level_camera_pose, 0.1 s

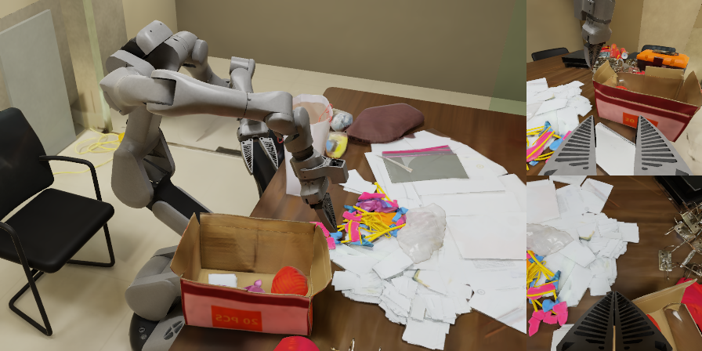R 191 1018 1229, 36 93 -12, -32 0 -95, 0. L 0 998 1499, 24 48 -84, -96 -1 -28, 71. Camera 1265, 0 56 83, 100 0 0
R548754557536593488468500405000 L500750625524548416404499472071

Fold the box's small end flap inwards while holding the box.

R548754558536593488468500405000 L500749622522551417403501475071
